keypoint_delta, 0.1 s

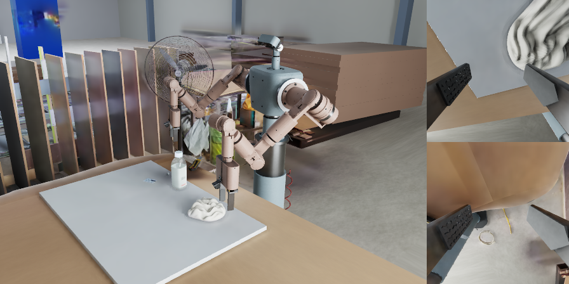R -240 753 2151, -3 100 1, -31 -2 95, 82. L 53 753 1347, -1 100 -5, -34 4 94, 82. Camera 863, 0 34 94, 100 0 0

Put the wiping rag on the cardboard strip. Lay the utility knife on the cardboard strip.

R502501494493500500501499502 L496499503503500502494500499
